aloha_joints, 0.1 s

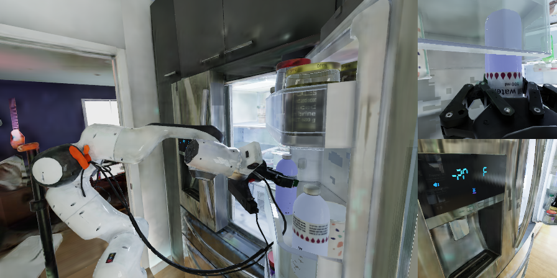R joints -33 -37 2 -143 64 169 -63, 452 -303 436, 87 -34 -36, 38 92 4, 59. Camera -75 -583 661, 59 79 -15, 80 -60 -4
[-0.571, -0.649, 0.037, -2.502, 1.116, 2.958, -1.104, 0.67]

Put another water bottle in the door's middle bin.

[-0.591, -0.635, 0.069, -2.508, 1.094, 2.990, -1.097, 0.22]
